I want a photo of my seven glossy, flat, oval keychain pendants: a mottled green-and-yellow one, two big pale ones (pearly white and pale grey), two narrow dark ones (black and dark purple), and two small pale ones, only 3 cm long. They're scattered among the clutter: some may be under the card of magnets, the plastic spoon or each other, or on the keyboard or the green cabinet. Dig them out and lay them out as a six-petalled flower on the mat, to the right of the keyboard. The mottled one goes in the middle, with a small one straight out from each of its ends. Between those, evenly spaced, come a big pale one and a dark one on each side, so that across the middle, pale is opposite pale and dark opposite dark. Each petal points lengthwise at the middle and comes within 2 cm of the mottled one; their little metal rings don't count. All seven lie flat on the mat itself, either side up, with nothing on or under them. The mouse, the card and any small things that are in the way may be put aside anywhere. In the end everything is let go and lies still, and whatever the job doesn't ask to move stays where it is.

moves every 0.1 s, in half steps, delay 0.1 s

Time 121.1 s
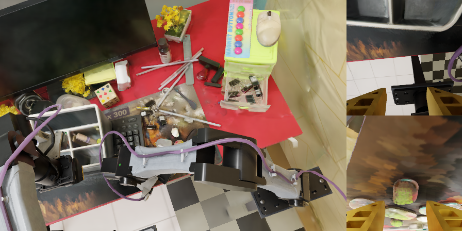C568 R473709298524591533419500558038 L417665278501600499597500523036

R508512497
R505476498500500504500
R504438497502500514500
R525400504496534522500
R547366508488568528500
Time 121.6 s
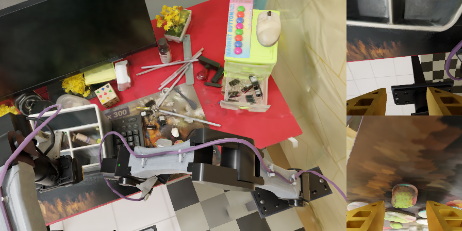C568 R473707297522592532420498560038 L417665278501600499597500523036

R592360517480602530500
R626370525477622529500
R652386522478630531500
R665402513480630530500
R664414508486626533500
